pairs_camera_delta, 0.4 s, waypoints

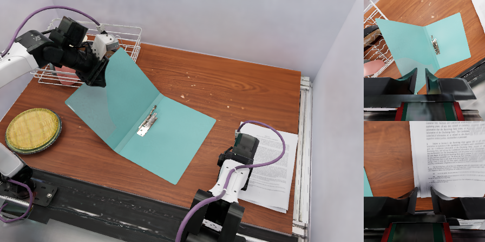R 163 200 990, 13 22 97, 95 25 -18, 37. L -255 -129 965, 48 13 87, 63 64 -45, 22. Camera 945, 0 -58 -82

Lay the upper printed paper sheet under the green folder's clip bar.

R: position x=-3 y=+8 z=+4 rotation rx=-0.5 ry=-1.0 rz=-0.5 grip=-37 | L: rotation rx=+0.0 ry=+0.1 rz=+0.0 grip=+1
